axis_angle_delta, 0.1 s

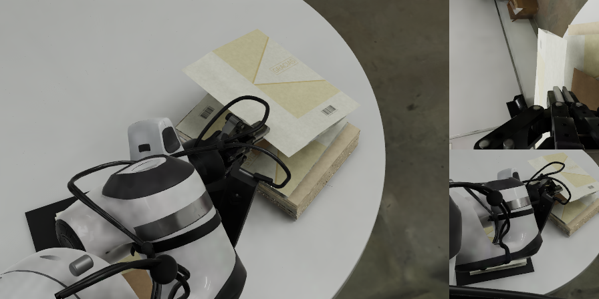R 580 66 168, 56 -76 -33, -19 27 -94, 3. Camera 1 217 1032, 54 -9 -84, -17 -98 0

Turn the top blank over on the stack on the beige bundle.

position: -0.5 0.2 -0.4; rotation: 0.09 0.60 -0.79 1.4; gripper: 0.0
